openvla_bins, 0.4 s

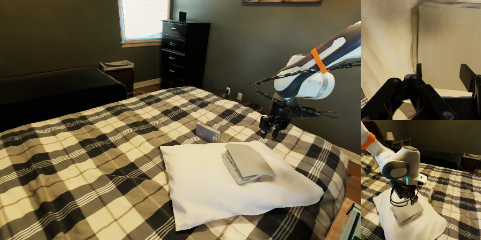R 393 70 811, -13 87 48, -96 1 -28, 55. Camera 744, 6 -86 -51

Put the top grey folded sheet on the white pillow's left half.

130 136 133 128 128 128 163
